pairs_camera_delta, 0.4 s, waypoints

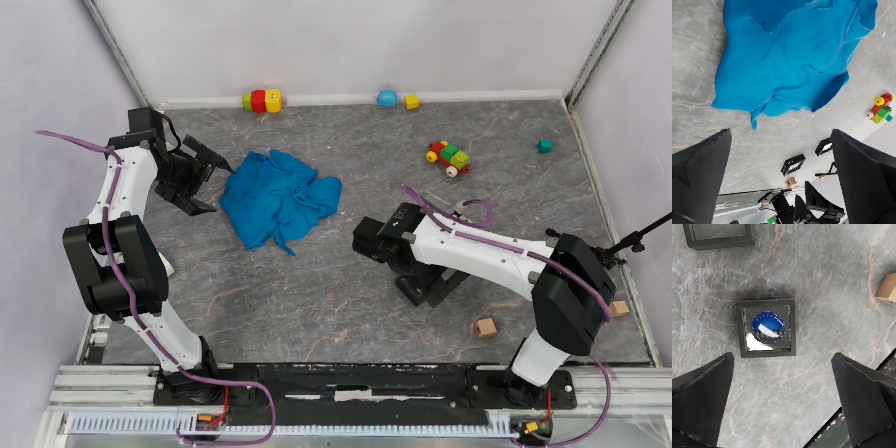R 179 101 908, 50 12 86, 58 69 -44, 85. L -248 -76 983, 33 10 94, 50 -86 -9, 85. Camera 945, -4 -50 -87

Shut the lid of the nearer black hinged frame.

R: position x=+0 y=-2 z=+2 rotation rx=+0.2 ry=+0.1 rz=+0.0 grip=+1 | L: position x=+0 y=+0 z=+0 rotation rx=+0.2 ry=+0.2 rz=-0.2 grip=+1
